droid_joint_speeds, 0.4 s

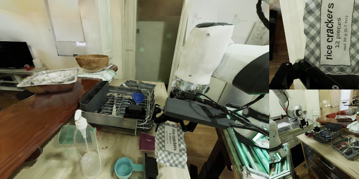R joints 28 2 11 -146 -9 154 122, 386 301 147, 13 4 -99, 97 22 13, 74. Camera 385 610 458, 36 -82 -44, -91 -41 3

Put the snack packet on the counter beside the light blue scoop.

[0.24, 0.42, -0.08, -0.02, -0.54, 0.35, 0.69, 0.60]
